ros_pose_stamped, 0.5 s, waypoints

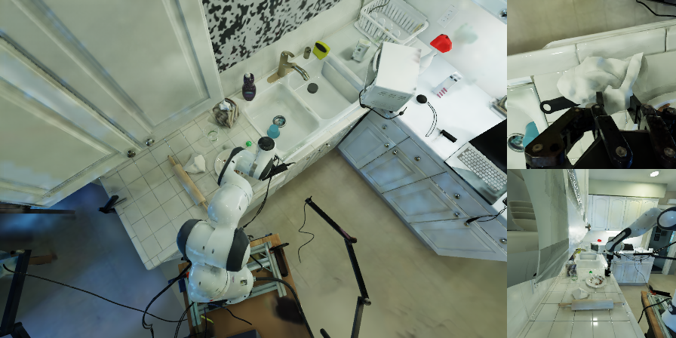R 464 -342 103, 2 -1 -100, -14 99 -1, 30. Camera 128 -179 1258, 29 -9 -95, -31 -95 0
pose: {position: {x: 0.4638, y: -0.3421, z: 0.1028}, orientation: {x: -0.072, y: 0.997, z: -0.005, w: 0.009}}
gripper: {position: 0.0302}

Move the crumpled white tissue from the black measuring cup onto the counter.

pose: {position: {x: 0.4595, y: -0.3297, z: 0.1705}, orientation: {x: -0.067, y: 0.998, z: -0.001, w: 0.000}}
gripper: {position: 0.0000}
